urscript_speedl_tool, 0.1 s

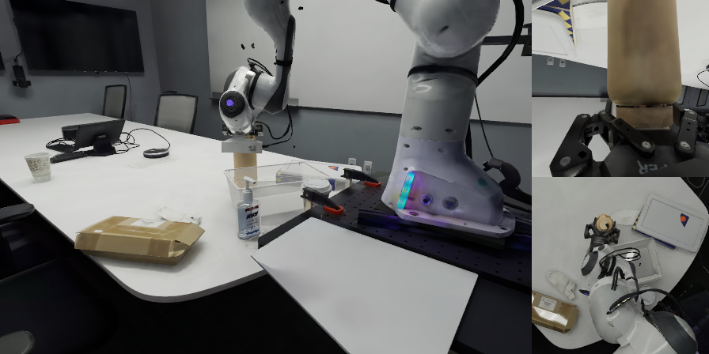R -80 218 1102, 3 43 90, -100 0 4, 81. Camera 431, 0 33 94, 100 0 0

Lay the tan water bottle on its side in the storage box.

speedl(in_tool([0.000, 0.000, 0.000, 0.02, 0.01, -0.03]), a=5)
rq_move(40)
